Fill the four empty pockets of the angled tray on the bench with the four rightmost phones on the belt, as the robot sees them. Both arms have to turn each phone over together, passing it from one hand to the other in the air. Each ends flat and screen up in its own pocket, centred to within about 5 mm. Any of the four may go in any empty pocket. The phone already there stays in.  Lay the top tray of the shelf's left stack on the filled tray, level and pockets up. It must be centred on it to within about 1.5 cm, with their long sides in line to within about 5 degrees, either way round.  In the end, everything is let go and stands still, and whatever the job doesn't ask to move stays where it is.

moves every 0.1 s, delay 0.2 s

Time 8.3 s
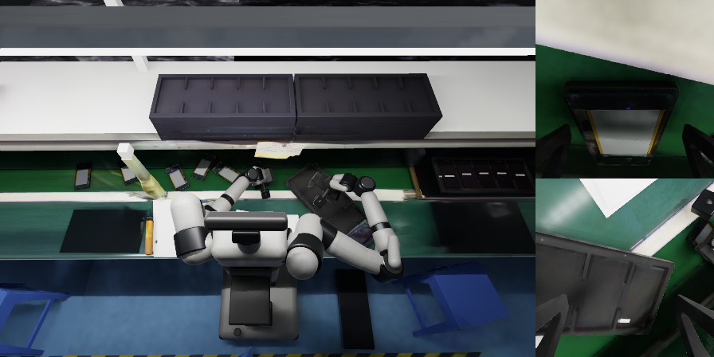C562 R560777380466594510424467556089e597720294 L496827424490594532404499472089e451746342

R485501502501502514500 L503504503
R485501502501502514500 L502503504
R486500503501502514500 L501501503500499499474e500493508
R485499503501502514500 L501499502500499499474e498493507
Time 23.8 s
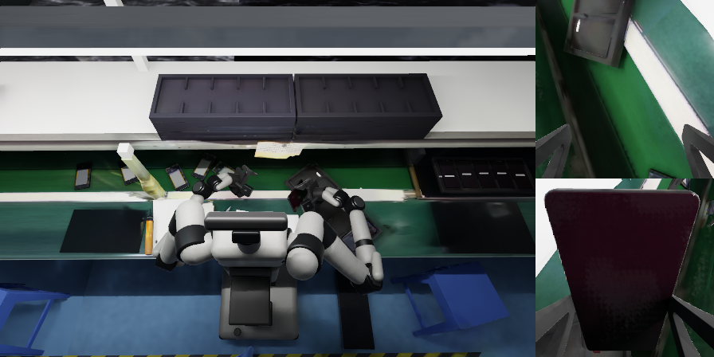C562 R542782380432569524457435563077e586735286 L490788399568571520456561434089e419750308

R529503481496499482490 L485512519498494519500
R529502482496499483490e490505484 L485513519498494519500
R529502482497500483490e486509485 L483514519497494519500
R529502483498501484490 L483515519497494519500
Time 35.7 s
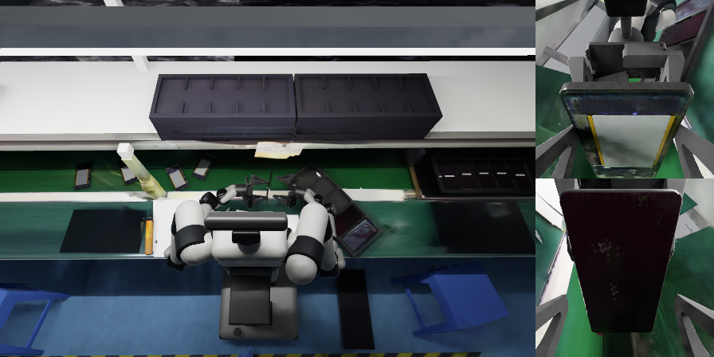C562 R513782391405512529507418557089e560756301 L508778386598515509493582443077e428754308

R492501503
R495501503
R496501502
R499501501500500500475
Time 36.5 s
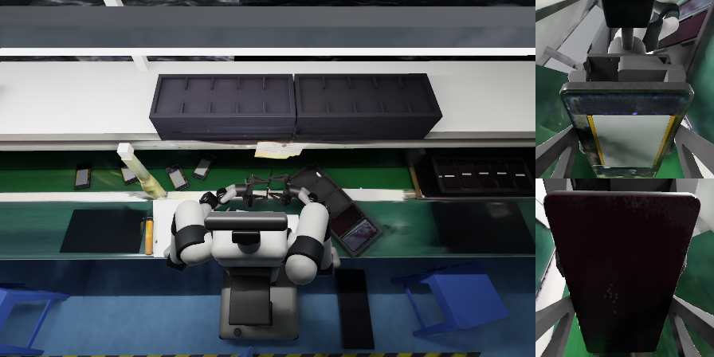C562 R508782392405511529508418556077e557757303 L508777386598515509493582443077e427754308

R501500501500500500488 L500501500500501500514
R504501500499500498490 L496501500499499500511
R506499498499500497490 L490502500498498501500
R512499495499500493490 L481503503495494501500
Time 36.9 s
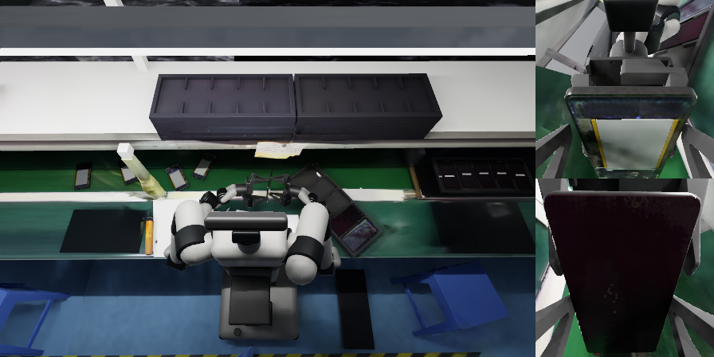C562 R508782393405511529508418557077e558757303 L509777386599514509493582443088e427754308

R516498493498500491490 L473507507492491503500
R522502491497501487490 L468510509489489503500
R524502490497501484490 L466511510488488503500
R523501489496501484490 L465513512487486503500
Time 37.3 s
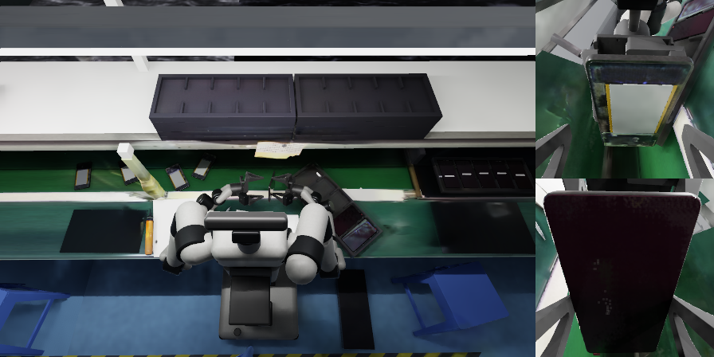C562 R512782392407521529500419559077e562755299 L502776389597514517499578437089e424753304

R522502488496500484490 L466513512487486503500
R522502488496500484490 L467513512487486503500
R522501488496500484490 L466512513487486503500
R521500489496501484490 L467512513486486503500e499499485
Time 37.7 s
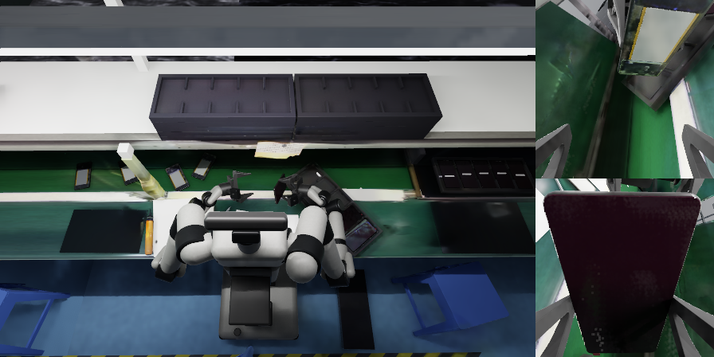C562 R520782389413540529486423562077e567752293 L490778394593519531510568427089e420751299

R520501489496501484490 L467513513486486503500e501500487
R520502488496500484490 L469513513486486503500
R521503488495500483490 L469512514486486502500
R522503489495500483490 L468511515487486502500
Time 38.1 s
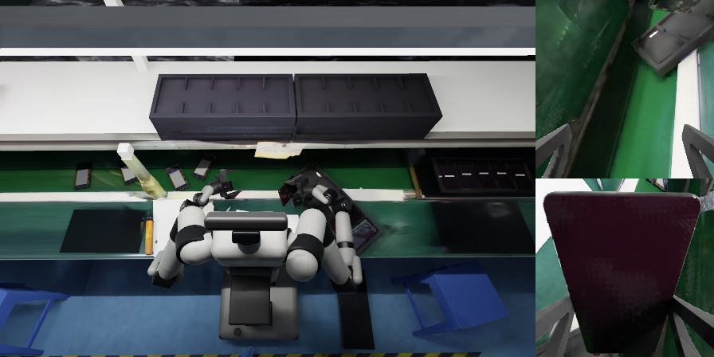C562 R530782386426561528469432567077e572748287 L475783401583531547526553419089e418750293

R521503490496500484490 L468512515487485503500
R522504490496501483490 L469511514486486503500
R523504489496501483490 L469510515487486502500
R523504490496500483490 L468511516487485502500
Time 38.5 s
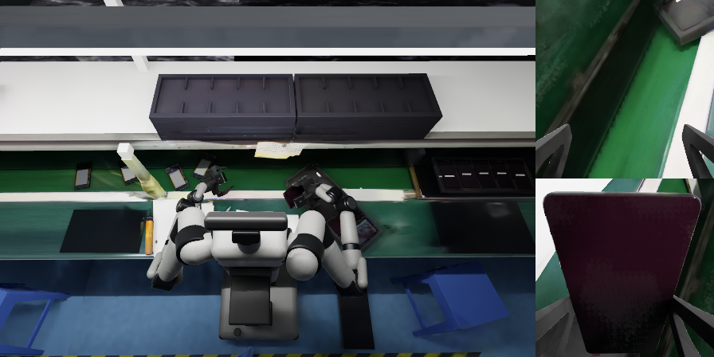C562 R539782383442577525457444571077e575745284 L463787408571543557542539418089e418750292

R524506490496500483490 L468509517487485502500
R525507491496500483490 L468507518488485502500
R526507491496501483490 L468508518488486502500
R527509492496501483490 L468511518488486501500
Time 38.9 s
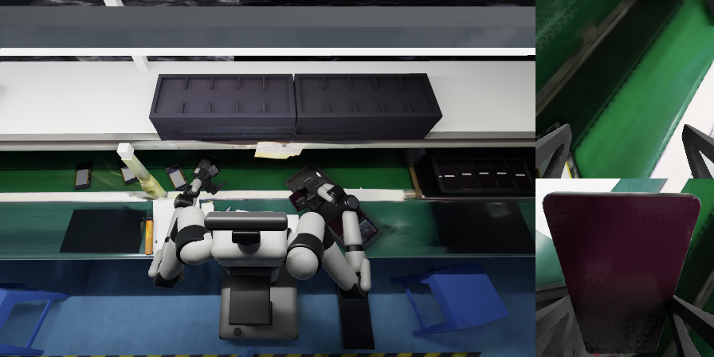C562 R547783380458588522448457574077e577743282 L452791412559554560557526422089e419751293

R527510493496500484490e515486499 L467513518488485502500
R528512494495500485490e517484501 L468514517488485502500
R528512495496500485490 L470513517488486502500
R526514496497501487490 L469515517489486502500
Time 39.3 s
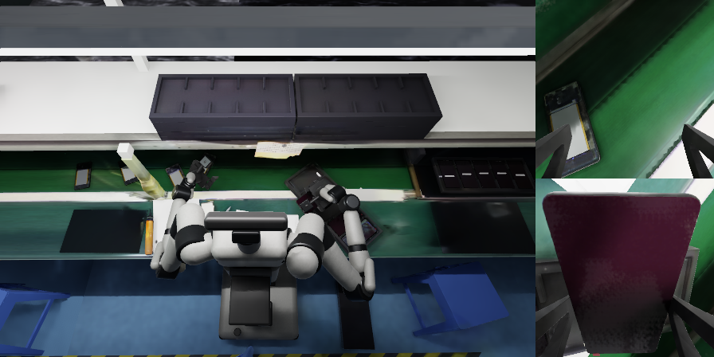C562 R559787378481597517441475577077e580740281 L438796420543567560573513433089e420751302

R526516496497501488490 L469516517489486502500
R524515496497501490490 L471519516490487502500
R519513497497500491490e510491503 L473521516491488502500
R515510498498500493490e510491504 L476521514492490502500
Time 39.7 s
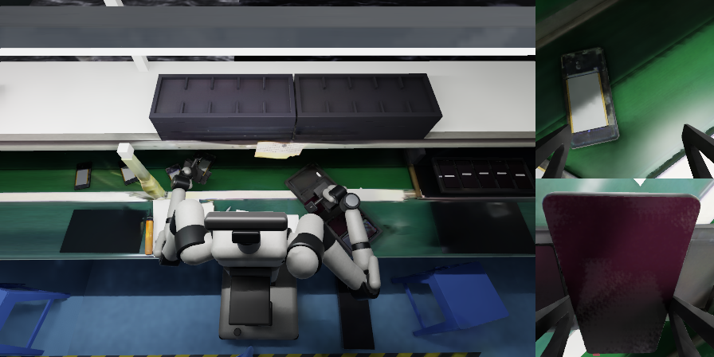C562 R569792377499599514439488578077e584737282 L427803426531577556584505446089e421751312

R513510499498500494490 L479520512492491502500
R511510499499500496490 L483516510494493502500
R509509500499500497490 L486514508495494501500
R506507502 L489512506496495501500
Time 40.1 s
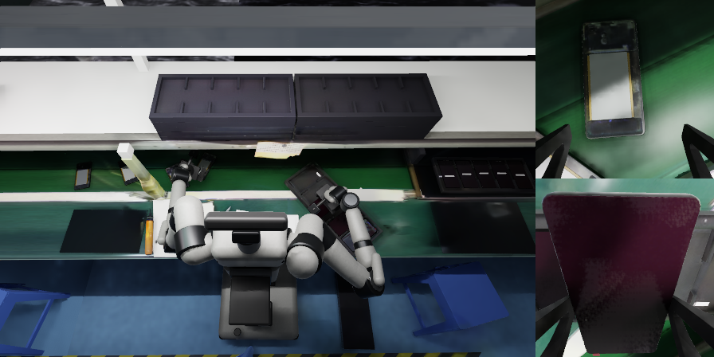C562 R575796376507599511439496579077e586735284 L419811431523583550591501458089e423749323

R504507503 L491511505497496501500
R505505504 L495510504
R505504504 L496509502
R504503504 L498508501
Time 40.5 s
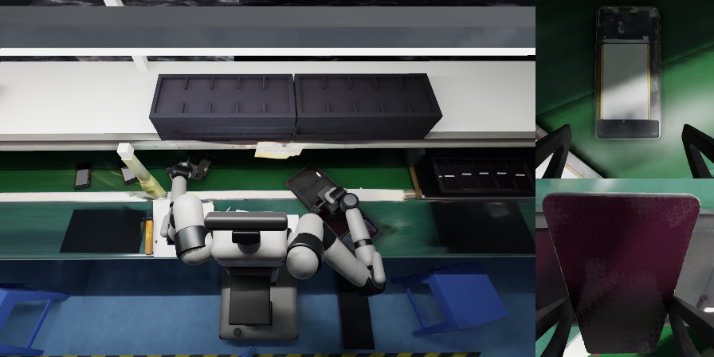C562 R576799376509599510439498579077e587734285 L415816433519586547593499463089e425747329

R503504503 L497508500
R504504504 L498507501
R504504503 L497507501
R504502503 L497506501
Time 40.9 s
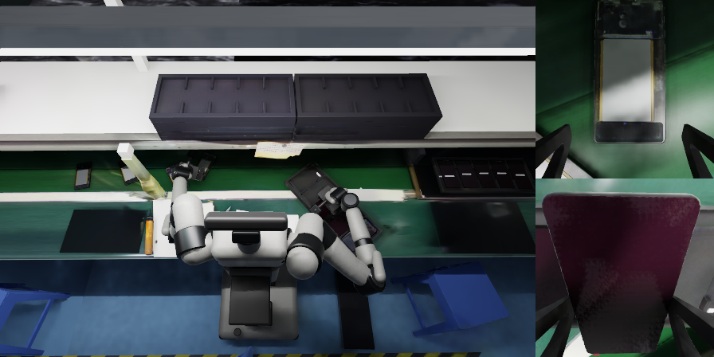C562 R577801377509599510439498579077e587734286 L415820433519586547593499464089e426747330

R504502503 L497505501
R502501502 L498503501
R502500502 L498501501
R502499502 L497500501
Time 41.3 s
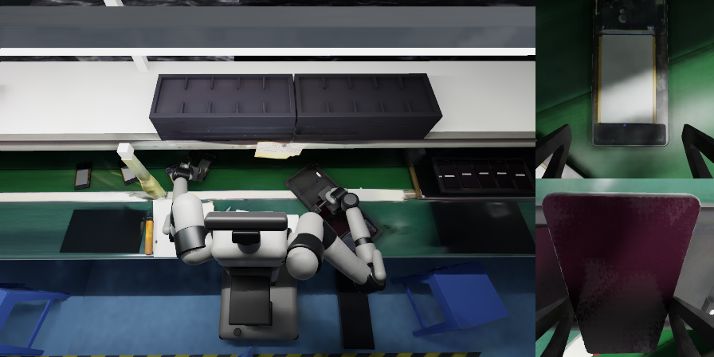C562 R578803378509599510439498579077e588734286 L415822433519586547593499464089e426747331

R502499502 L497500501
R502499501 L497500500
R502499501 L498500500
R502499501
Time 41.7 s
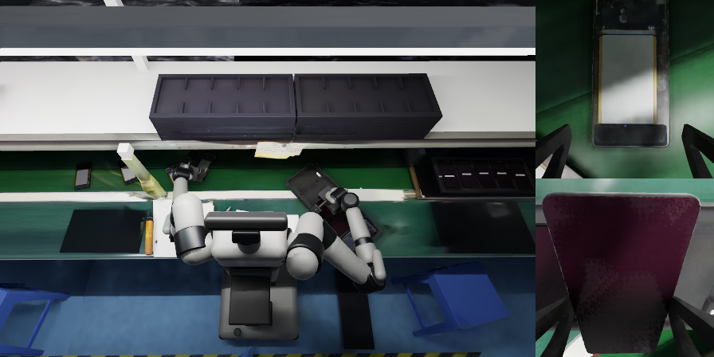C562 R578803378509599510439498579077e588734287 L415822433519586547593499464089e426747332

hold
R505511504 L500506500
R509521507 L501512500
R511524508 L503513500
R511519511 L503511501
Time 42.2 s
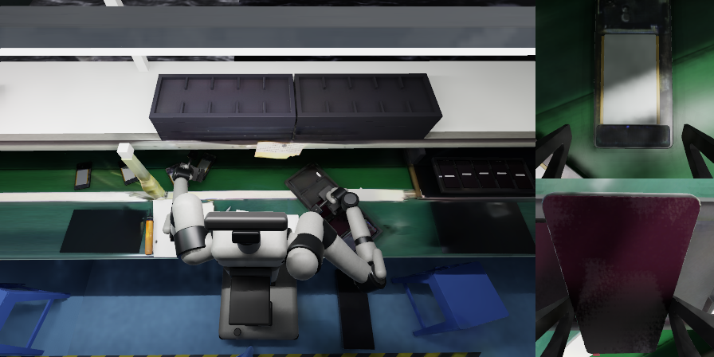C562 R580806379509599510439498579077e588734288 L415823433518586547593500463089e427747332

R510515511 L502507503
R508513509 L501507502
R504511507 L501506501
R502510506 L500505501
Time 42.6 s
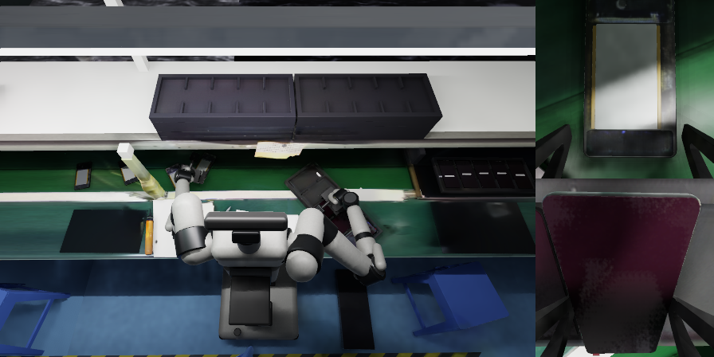C562 R585814382511599510439499579077e589734294 L416828433519586547593500463089e428746334

R501507505 L500502501500500500475
R500505504 L499499501500500500475
R499505503 L500499501500500500486
R499505502 L500499501500500500487
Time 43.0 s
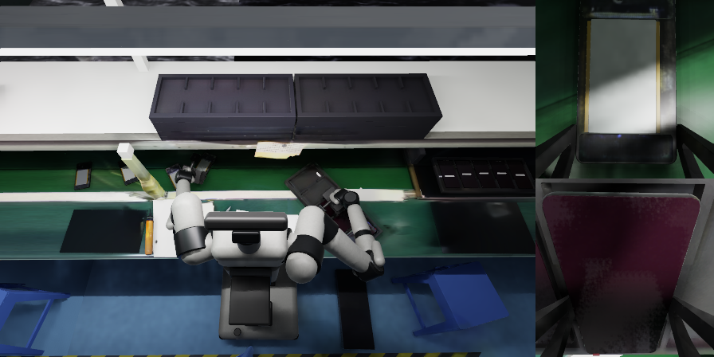C562 R587818384511599510439499580077e589735297 L416830433519586547593500463078e429746336

R499504502 L499497500500500500487
R499502502 L499494499500500500488
R499501502 L501490498500500499490
R499500502 L501486497499500497490
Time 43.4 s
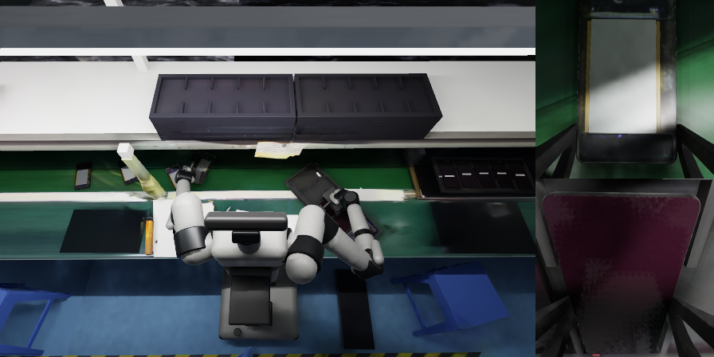C562 R587820384510599510439498579077e588735298 L416830433519586547593500463077e429746335

R499500502500500500514 L505482495497500493490
R499500502500500500509 L508479494496500491490
R499499501500500500507 L511477494495501488490
R499501498 L512478494495500486490
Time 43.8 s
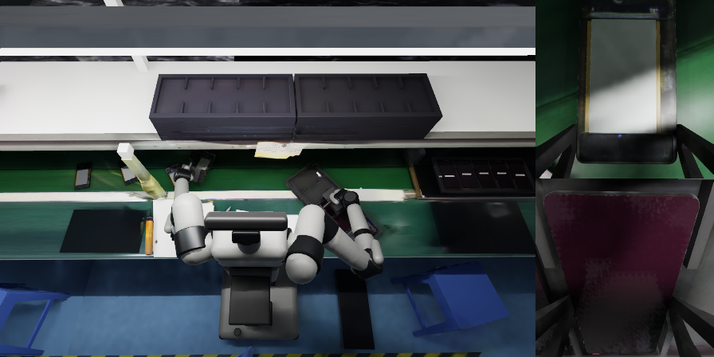C562 R587820385510599510439498579082e588735298 L417824432523586545593494464077e427747333

R498497497 L512481494495500486490
R498492499500500501500 L514481495495500486490
R494484498502498505500 L517484493495500486490
R493477499505496507500 L518484493495500486490
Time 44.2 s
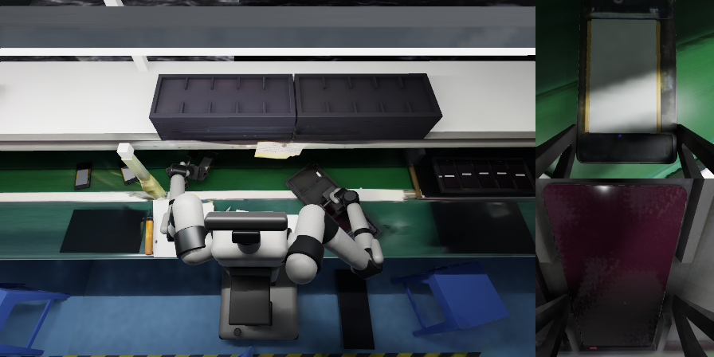C562 R587819385510599511439497579086e588735298 L423817429538584538590475465077e424746332

R487476500508494510500 L520487491495500486490
R480479499509493514500 L521488489495500486490
R477483498510493515505 L522488488495500485490
R477484500511493515505 L523491487494501485490
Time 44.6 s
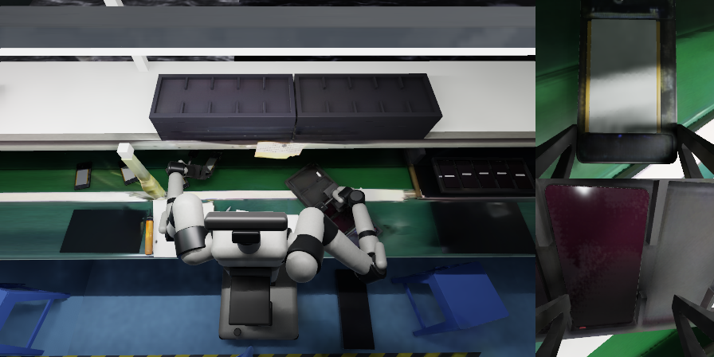C562 R583810387498598521436483575086e589733294 L430812426553578533584457467077e423745332

R470484502510493515500 L523492487494500486490
R467484503510494514500 L524492486495500486490
R465484505510494513500 L525492486495500486490
R465486504509494512500 L524492486495500486490
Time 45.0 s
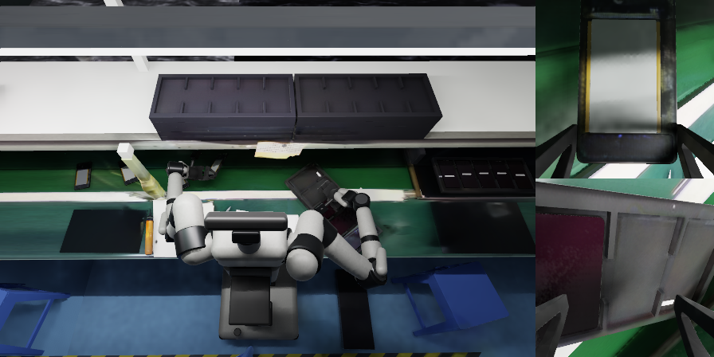C562 R576804388479593532435463566089e589733290 L437810422565571528576442471077e423745331

R465487505508495511500 L525493486495500486490
R464487505508495511500 L526492487495500485490
R463487504507495511500 L527492487495500486490
R464486506508495510500 L526492487495501486490
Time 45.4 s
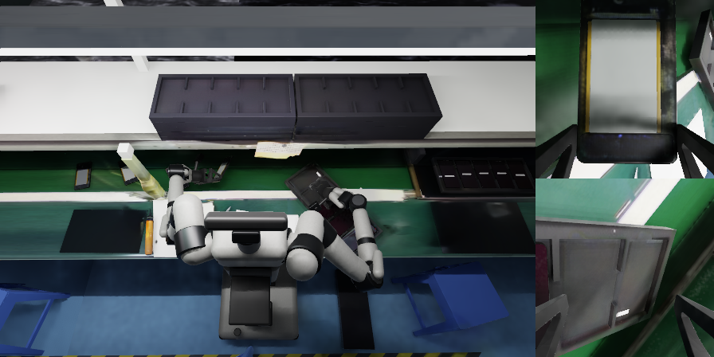C562 R561797391461581543439442554089e586736289 L447808415577560522564427476077e424747329

R464485508508495509500 L527492487496501486490
R464486507508495509500 L526493486495500486490
R465486507508495509500 L528493486495500485490
R465486507507496509500 L528493485495500485490
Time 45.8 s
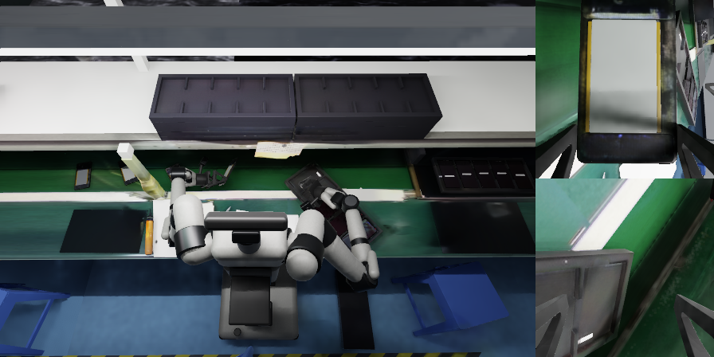C562 R548793393448571547444430544089e583739289 L455805411586548519551416481077e426749327

R464486507507496509500 L527492486494500485490
R464485508508496509500 L527491486494501484490
R465486508508496509500 L528489488495501484490
R465485508507496509500 L527489488495500484490
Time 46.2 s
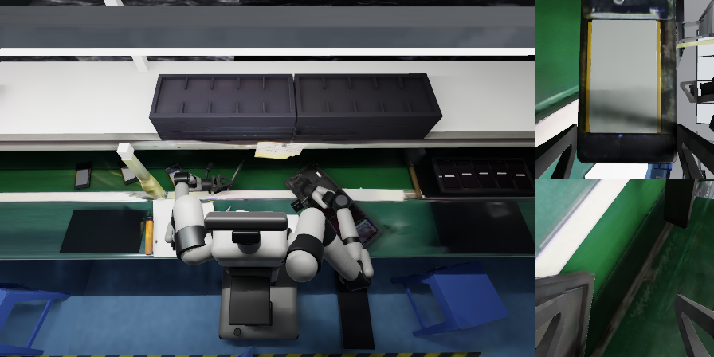C562 R536790395438561550450421535089e580743290 L463805406592536517538408487077e428751325

R468486507507496508500 L527489488494500484490
R472488507506497507500 L527489487493500484490
R477491506505497506500 L525488489494500483490
R481494505504498505500 L524486490494500483490e500500500
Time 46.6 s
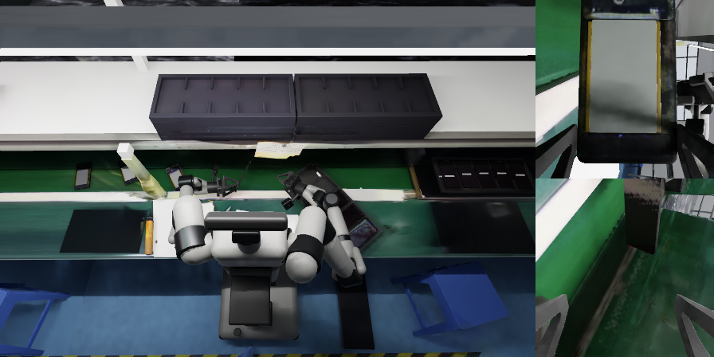C562 R521784398428547552459412523089e575747294 L473801401597517515518402494077e431752324

R485496504503499503500e489507504 L522487491494500484490e498499501
R485496504502499503500 L518489493495501488490
R488498504501499502500 L512488497496500489490
R491500504 L513486498497500488490
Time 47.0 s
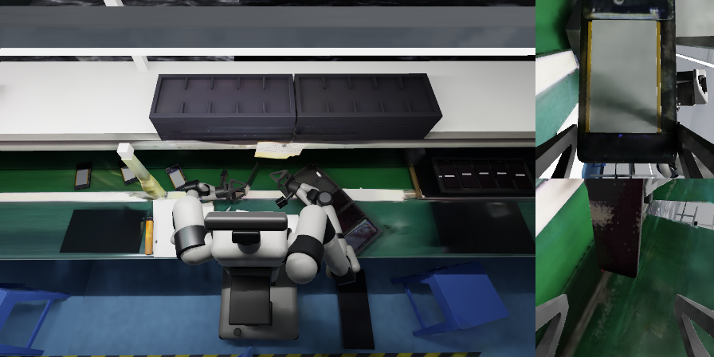C562 R513782400425540552463409518089e571750296 L483798397599498514497400503077e433753324

R494501504 L516484498496500486490
R495502504 L516484498495500486490
R496501503 L511486500496500489490e495496506
R496501502 L509486501498500491490e492494507
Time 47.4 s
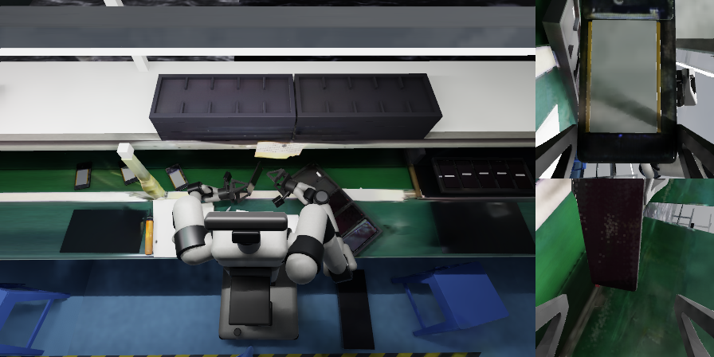C562 R510783401424539551464408517089e569751297 L487795396598488515486401507077e434753324

R497501502 L505490501499500494490
R497501503 L501492502498500495490
R497500503 L504492501498500494490
R497499502 L504491501499500494490
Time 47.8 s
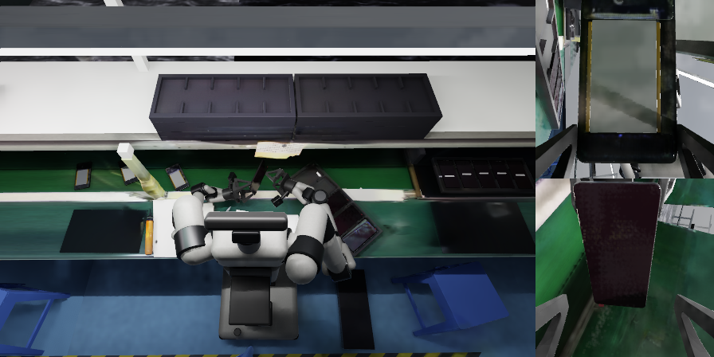C562 R509783402424540551464408517089e569751298 L491791395596476515474404512077e433752327

R497500502 L505490501498500493490e495496505
R497502502 L506488502498500492490e495494507
R498501502 L502492502499500496490
R499500502 L498496502
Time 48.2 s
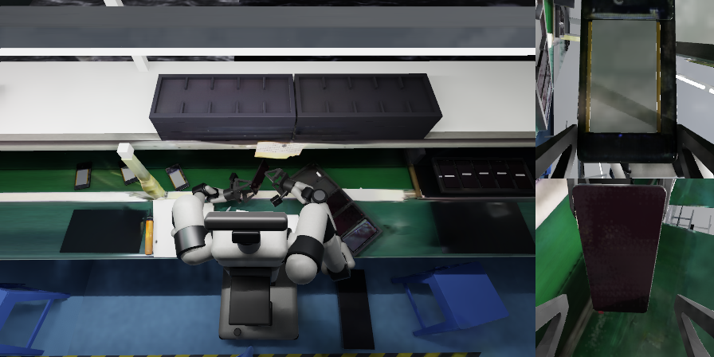C562 R508784402424540551464408517089e568752299 L493789395594469516467407516077e433751328

R499499502 L498497501
L498497502
L498496502
L499497501
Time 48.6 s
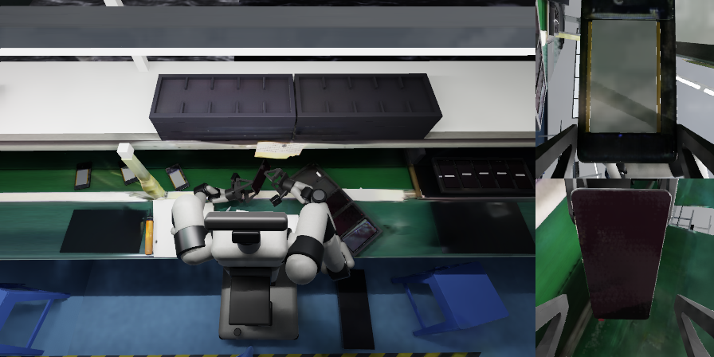C562 R508784403423539551464408517089e568752299 L494788395593468516466408517077e432750329

hold
hold
hold
hold
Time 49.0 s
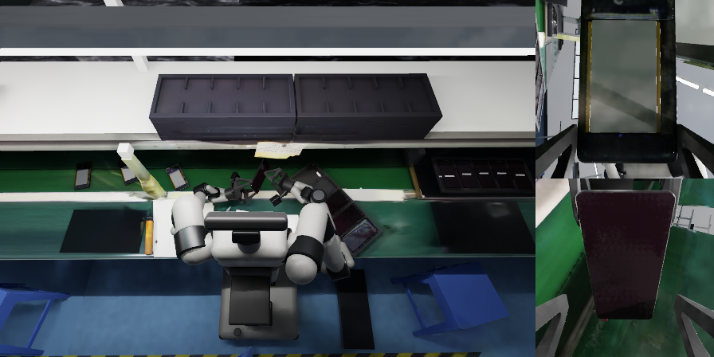C562 R508784403424539551464408517089e568752299 L494787395593467516465408516077e432750329

R495502503501500501500
R491503506
R487504508501500502500
R487503510
R488503509 Le493495503
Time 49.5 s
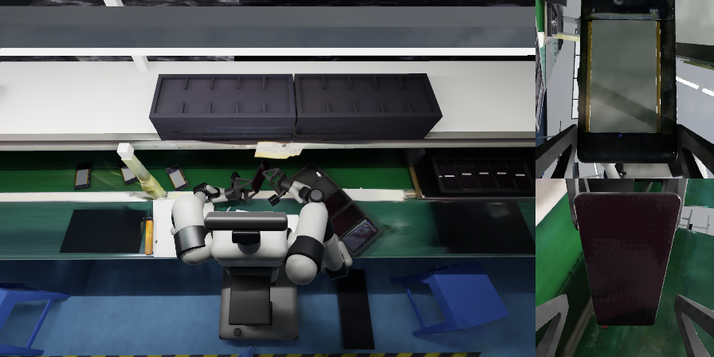C562 R505785404423538551465408516089e566753301 L494787395593467516465408516077e432750329

R489502508501499501500 Le492495503
R492502507 L500503500
R494502505 L500502501
R496501503 L500501501
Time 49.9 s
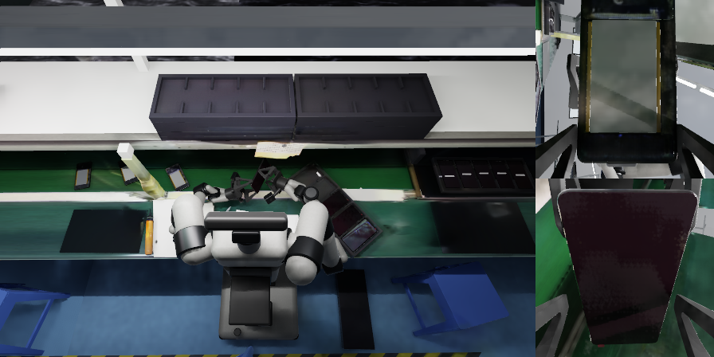C562 R500787407422537551466407515089e563754305 L494787395593467516464408517077e431749330

R497501502
R498501502500501500475
R499500502500501500475 Le494495503
R499500500500500500486 Le493495503
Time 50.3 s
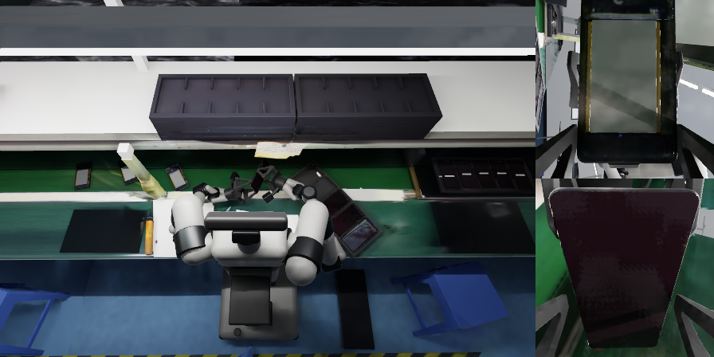C562 R499787409422536551466407515085e562754306 L493787396593467516465408516077e431749330

R500501500500500500488
R500501500500500500488 L500500499500500500514
R500500500500500500488 L500500499500500500514
R501500499499500499490 L496501498503502501511
